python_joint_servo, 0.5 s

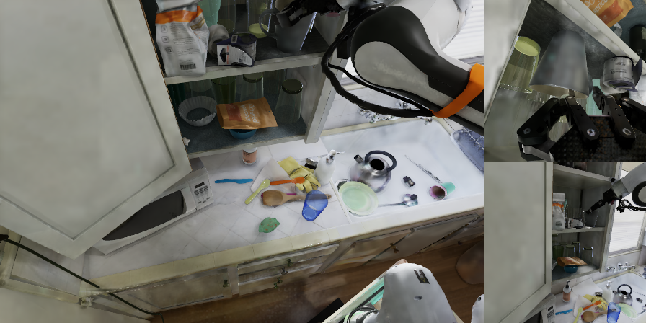R joints 60 -34 -50 -104 -31 136 -6, 629 -66 761, 80 9 -60, -24 95 -17, 37. Camera 171 317 1046, 49 -30 -82, -52 -86 0
arm.servo_j([1.041, -0.599, -0.867, -1.820, -0.546, 2.378, -0.103])
arm.gripper.move(0.037)

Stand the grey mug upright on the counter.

arm.servo_j([1.051, -0.607, -0.876, -1.835, -0.541, 2.405, -0.095])
arm.gripper.move(0.036)
